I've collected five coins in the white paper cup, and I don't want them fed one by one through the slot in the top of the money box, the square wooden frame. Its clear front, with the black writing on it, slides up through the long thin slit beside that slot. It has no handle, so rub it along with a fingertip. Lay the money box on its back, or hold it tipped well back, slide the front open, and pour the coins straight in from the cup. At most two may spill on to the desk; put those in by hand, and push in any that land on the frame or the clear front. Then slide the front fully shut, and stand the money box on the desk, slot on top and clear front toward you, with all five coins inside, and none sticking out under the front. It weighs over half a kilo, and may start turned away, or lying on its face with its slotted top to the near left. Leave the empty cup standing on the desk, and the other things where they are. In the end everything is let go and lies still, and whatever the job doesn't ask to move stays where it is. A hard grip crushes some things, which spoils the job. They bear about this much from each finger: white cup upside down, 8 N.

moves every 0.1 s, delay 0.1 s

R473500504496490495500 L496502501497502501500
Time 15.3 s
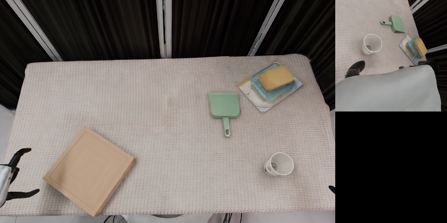C566 R612664281459568561524444579105e622603199 L401676279539580545479460589105e381606203

R445500508491480490500 L493505501493504501500
R432498511490475488495 L490506501492504502493
R434500511490475488495 L491506501492504503493
R434500510490475488500 L491506502492504502494
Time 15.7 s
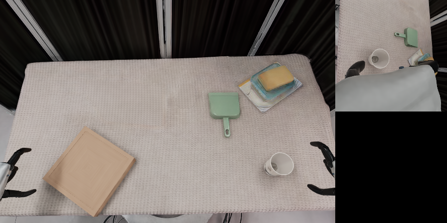C566 R591665283456580541494452588104e621594207 L398678280540584536483468593102e381601206

R435500510490476487500 L490506502492505502500
R434500509490476487495 L490506501492505503500
R434500508490476488495 L490506501492505503500
R434502505492476488500 L491506501492504502493
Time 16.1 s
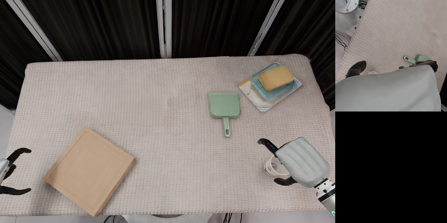C566 R563665286462592513456470585098e617582221 L395680280541588523489479597097e382596210

R433503502494477488500 L490506502492504503493
R432505497495477489496 L491506502492505502495
R431506493495478490500 L491506501493505502500
R432509488497479490500 L491507500493504503495
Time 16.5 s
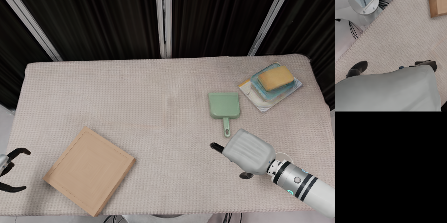C566 R536667286478597495427487567094e607576235 L391683281541591511495491599088e383593214

R432509485498479492500 L491507501493504503500
R433512479499481494500 L492506502493504502500
R436513479501482494500 L493507501493504502500
R437515472500483495494 L494509500493505502494
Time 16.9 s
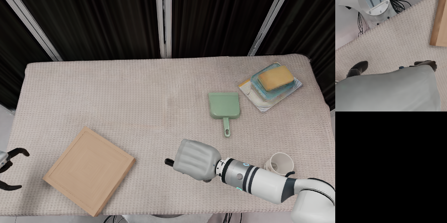C566 R509671280492599492409497542093e591577251 L388685281539592499501501600083e384593218

R438515472503483495494 L494509500493505502494
R439516469503484496500 L495509499493504502500
R440517469504485496500 L496509499494504502500
R442517468505485496500 L498511499495503501500
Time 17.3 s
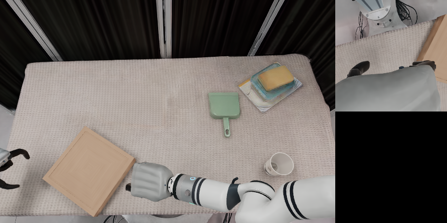C566 R484678268501600496402502520087e566579261 L386688281537592488506511599077e385594222

R443517468505485497500 L500512498495503501500
R447517471505486498500 L502512497496503501495
R450517473506486498500 L503510497498502501495
R455519477506488500500 L504509496
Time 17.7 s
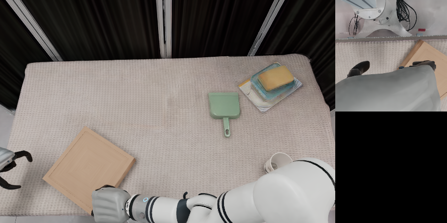C566 R461684256504600505400504499087e540584260 L386693280536591481510517598073e386597225

R459519480506489501500 L505509496
R467520488507492504500 L505509496
R471520493508493507500 L505508497
R476523497509495508500 L505508497
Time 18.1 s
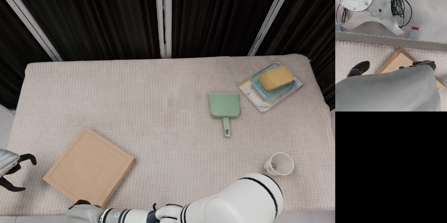C566 R445692250499599516401501486087e527593256 L388696279535592480511517598072e386599225

R478523501509496509500 L506509497
R488514499504498505500 L503506497
R498505498 L501502499
hold
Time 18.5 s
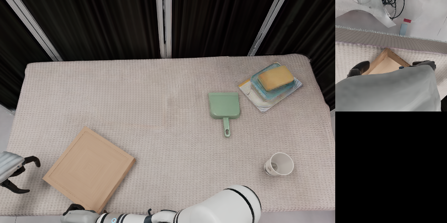C566 R438699250489596524402493481087e524606254 L389699278535591480511517598072e386600225

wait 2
R497510501 L502510499
R495521503 L504520497
R497524501 L506524495
R497522501 L506521496
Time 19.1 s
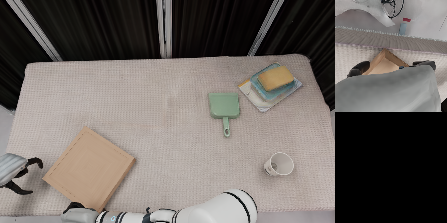C566 R437703251488596524402493482087e523611252 L390704277535591480510517598072e386604224

R495517502 L506516496
R495514502 L506512496
R497507500 L503506498
R500503499 L502502499
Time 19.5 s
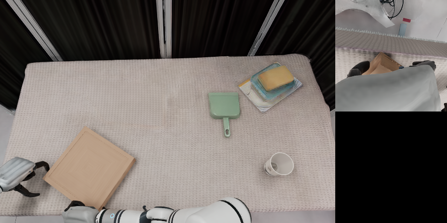C566 R435709253489596524402493482087e523617250 L393709276535591480510517598072e387609224

hold
hold
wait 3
R499500501 L501500499
hold
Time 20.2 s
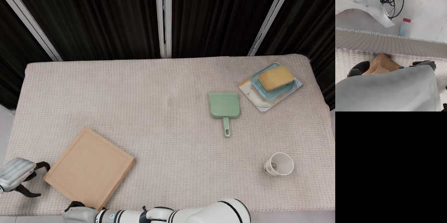C566 R435710252489596524402493482087e523618249 L393710276536591480510517598072e387609224

hold
hold
R494500502 L505500497
R492500503 L506500496
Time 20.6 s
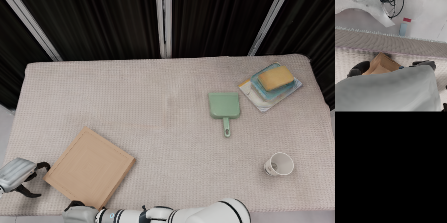C566 R434710253489596524402493482087e522618249 L394710275535592480510517598072e387609224

R495499503 L505500496
R497498503 L508500496
R497498504 L509500496
R497498504 L509500496
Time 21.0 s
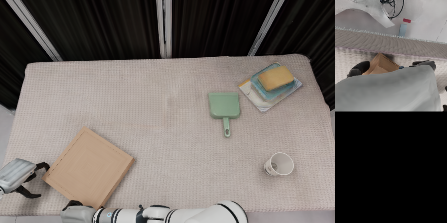C566 R433711253489597523402494481087e522618249 L393710275534592481508517598072e386606223

R508483510499501503500 L519487499497503497500
R518469516497502505500 L528473502495504496500
R519460525497503506500 L530464508496505496500
R518459527498503506500 L529465506496505497500
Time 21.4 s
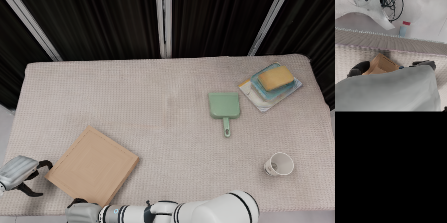C566 R438705254488597519402491482087e527613254 L398703276536590477510521597072e387598226

R519459525498503506500 L531466504495505497500
R520458525497503507500 L532466504495505496500
R520459525497503507500 L533467504496506496500
R521460524498502507500 L535469504496506496500
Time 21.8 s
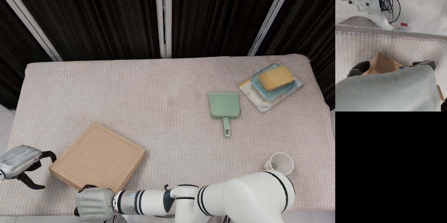C566 R448691261483598512402485486087e538602261 L406689280537588470513527595072e391583230

R522463523499501507500 L537471505495505496500
R523465523499501507500 L538473505495504496500
R524468522498500506500 L540476505496504496500
R525470521499499506500 L541478506496504495500
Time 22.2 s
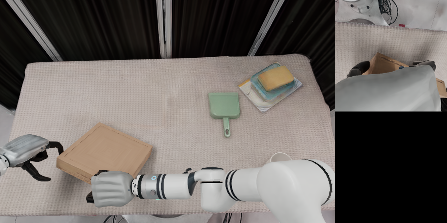C566 R459680269478597506403479489087e549594264 L416678284539585464514533593072e397572233

R525472520500499506500 L540479506496503495500
R525473520499499506500 L539479506496503496500
R514480514500500505500 L530486502498504496500
R514480514500499505500 L530486502498504496500
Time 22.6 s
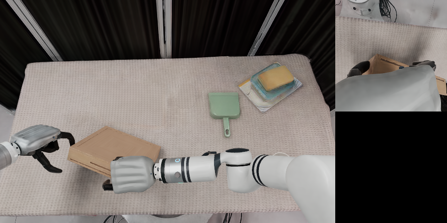C566 R470673275474596502404474489087e558588264 L426671288542582460515537592072e403565235

R519477514498499505500 L536483503496502495500
R514481514500500504500 L531485503498503496500
R510483511500499504500 L528488501498504496500
R511481510499499505500 L528488500497503496500
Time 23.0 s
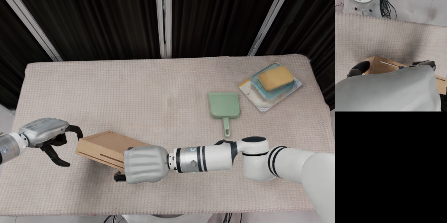C566 R478668279471596498405471489087e562586263 L433667291544580458515540591072e407562237

R512481512500500505500 L528487502498504496500
R508484509500500504500 L524489500499504496500
R506488509500500503500 L521494501499504497500
R504492509500500503500 L519497502499503497500
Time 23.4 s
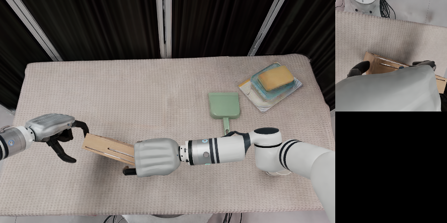C566 R484664282469595496406468489087e565586263 L438663293544578456515542590072e410560238

R502494509500500503500 L517499502499503497500
R500495506500499503500 L516499501499502497500
R499496506 L515500501500503497500
R498498506 L515501501500502497500
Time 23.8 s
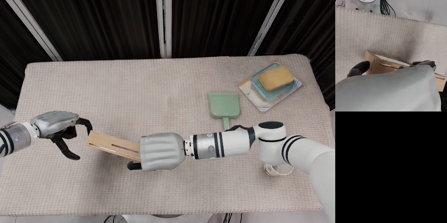C566 R486665285468595495406467489087e566588263 L439664295544578455516542589072e412561239

R497499506 L515502501500502496500
R496497504 L515500499499502496500
R496497501 L514499496499503497500
R496497499 L514499494499504497500
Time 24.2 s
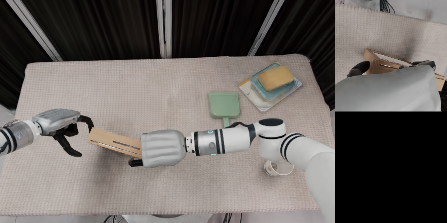C566 R486665287467594496406467488087e565590264 L440665297545578456515542590071e412562241

R496497499 L514499494499504497500
R497497499 L513499494499503497500
R497497500 L513499494499503497500
R497497500 L514499494499503497500
R497497499 L514499494499503497500
R497497499 L513499494499503497500
R497497499 L513499494499503497500
R497497500 L513499494499503497500
R497497500 L513499494499503497500
R497497499 L513499494499503497500
R499497506 L516499500499503497500
R500497511 L517499505499503497500
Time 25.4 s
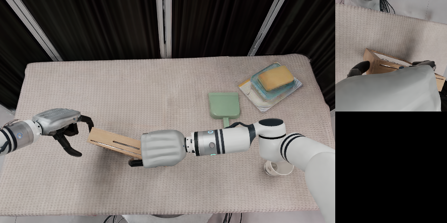C566 R486665288467594495406467488087e565590264 L440665298545578456515541590071e412562241

R499497509 L516499503499503497500
R499497506 L516499501499504497500
R499497507 L516499501499504497500
R499497507 L516498501499503497500
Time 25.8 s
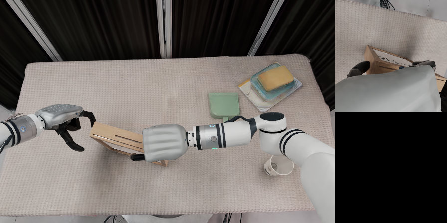C566 R487665291467594495406467488087e565592264 L441665302545578456515542590071e413564243

R499497507 L516498501499503497500
R499497508 L516498502499503497500
R499496508 L516498502499503497500
R498496505 L515497499499504497500
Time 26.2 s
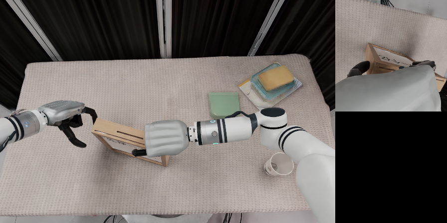C566 R488665294467594495406467488087e564594264 L442665304545578456515542590071e414565245

R497496502 L514497497499504497500
R496496501 L514497496499503497500
R496496501 L514497495500503497500
R496495501 L514497495500503497500
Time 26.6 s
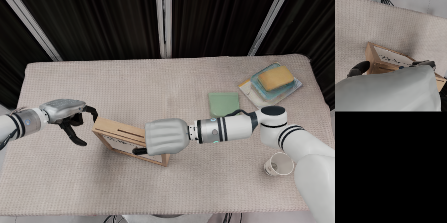C566 R488665295467594495406467488087e564595264 L442666305544578456515542589071e415565245

R496495501 L514497495499502496500
R496496501 L514497495499502496500
R496496501 L514497495499502496500
R496495501 L514497495499503496500
R496495501 L514497495499503496500
R496496501 L514497495499503496500
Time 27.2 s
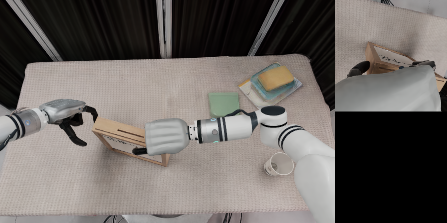C566 R488665295467594495406467488087e564595264 L442666305544578456515542590071e415565245

R496496501 L514497495499503497500
R496495501 L514497495499503497500
R498495500 L498495501499503496513
R500496500 L481494507499503496513
R510492497 L481497510504502493511
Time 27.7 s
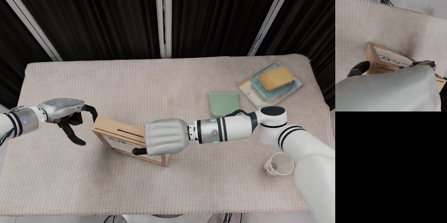C566 R488665294467594495407466488087e565595264 L440664306546576455518542589074e414567246

R521489494 L486502509508501490508
R529488493500502500494 L499502507510501485505
R531489492500503500494 L504501507511501484500
R538491490500508498491 L507501506510501484500
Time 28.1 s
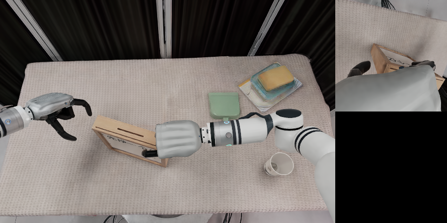C566 R496661292466594496407465489082e571589262 L436664310556574463526526593080e406578246

R543493488500512497493 L507502506510501484500
R546494489499515497489 L507502506511501484500
R546495490499517497492 L507503506510501484500
R546496490499517496489 L505502503506501490500
